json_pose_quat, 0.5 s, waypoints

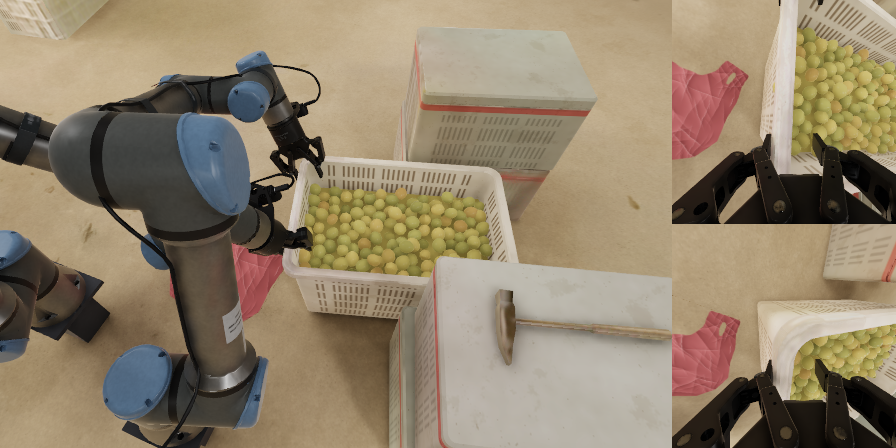R 587 -133 283, -3 -48 -88, 51 -76 40, 56. L 391 -240 286, 46 -14 -88, 51 -76 39, 56. Camera 42 -585 1073, 48 32 -82, 56 -83 0
{"right": {"position": [0.587, -0.133, 0.283], "rotation": [0.234, 0.935, 0.253, -0.080], "gripper": 0.056}, "left": {"position": [0.391, -0.240, 0.286], "rotation": [0.145, 0.917, 0.313, 0.202], "gripper": 0.056}}

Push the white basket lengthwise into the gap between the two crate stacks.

{"right": {"position": [0.589, -0.139, 0.281], "rotation": [0.233, 0.935, 0.256, -0.079]}, "left": {"position": [0.391, -0.244, 0.284]}}
